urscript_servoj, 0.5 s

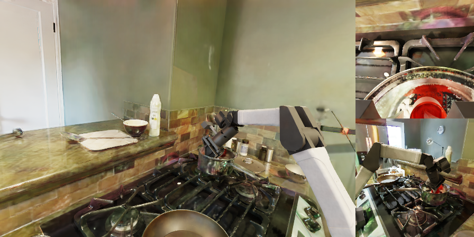R joints -28 130 117 -50 -28 -21, 485 -179 92, 58 23 -78, 8 -97 -23, 32. Camera 150 488 432, 61 -77 -20, -77 -64 8
servoj([-0.4828, 2.2708, 2.0498, -0.8681, -0.4955, -0.3656])
rq_move(144)

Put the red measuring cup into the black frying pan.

servoj([-0.4793, 2.2603, 2.0269, -0.8380, -0.4788, -0.3592])
rq_move(145)
